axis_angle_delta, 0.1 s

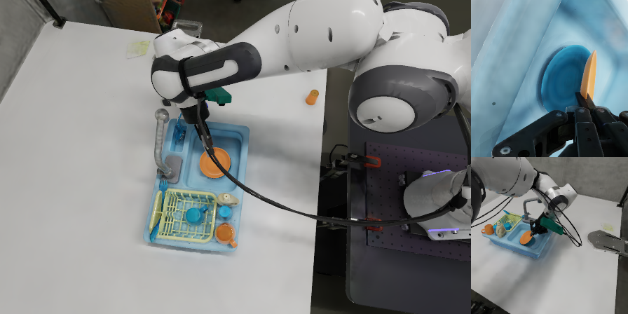R 631 -75 100, -34 53 -77, -42 65 64, 3. Camera 513 174 829, 5 -31 -95, -99 -15 0

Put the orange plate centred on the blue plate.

position: -0.3 0.1 0.2; rotation: 0.48 0.07 0.88 0.1; gripper: 1.8
